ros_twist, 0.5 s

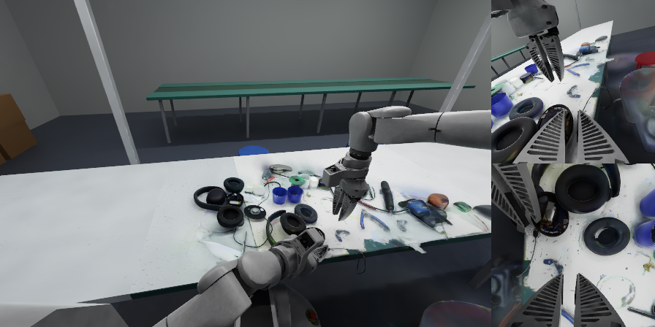R 282 -298 62, 0 0 -100, 97 24 0, 23. L 177 -206 39, 57 -70 -44, -82 -50 -27, 21. Base. Camera -237 26 578, 86 1 -51, 2 -100 0

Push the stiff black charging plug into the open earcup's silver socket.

right_twist: {linear: {x: 0.000, y: 0.000, z: 0.000}, angular: {x: 0.00, y: 0.00, z: 0.00}}
right_gripper: {position: 0.022}
left_twist: {linear: {x: 0.002, y: 0.000, z: -0.008}, angular: {x: 0.00, y: 0.00, z: 0.00}}
left_gripper: {position: 0.020}
cmd_vel: {linear: {x: 0.000, y: 0.000}, angular: {z: 0.000}}
